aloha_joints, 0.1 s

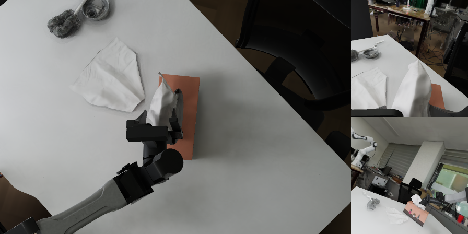R joints -10 142 112 -2 -54 -37, 627 16 185, 62 71 -32, 78 -61 15, 74. Camera 588 -94 1220, 6 7 -100, 76 -64 0
[-0.171, 2.487, 1.952, -0.042, -0.945, -0.647, 1.00]

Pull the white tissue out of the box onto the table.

[-0.172, 2.510, 1.966, -0.027, -0.920, -0.634, 1.00]
